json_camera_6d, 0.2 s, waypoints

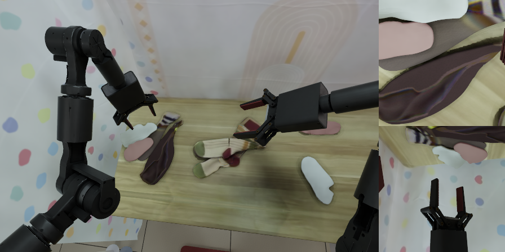R 139 -13 629, -63 14 76, -28 87 -40, 84. L -165 -20 797, 11 43 90, 84 -53 15, 82. Camera 807, -11 -44 -89
{"right": {"position": [0.139, -0.013, 0.629], "rotation": [0.723, 0.467, 0.510, -0.283, 0.873, -0.398], "gripper": 0.084}, "left": {"position": [-0.165, -0.020, 0.797], "rotation": [-0.537, -0.733, 0.417, 0.837, -0.526, 0.153], "gripper": 0.082}}

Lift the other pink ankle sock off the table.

{"right": {"position": [0.138, -0.013, 0.628], "rotation": [0.721, 0.465, 0.513, -0.281, 0.874, -0.397], "gripper": 0.085}, "left": {"position": [-0.157, 0.012, 0.826], "rotation": [-0.536, -0.734, 0.416, 0.837, -0.526, 0.151], "gripper": 0.032}}
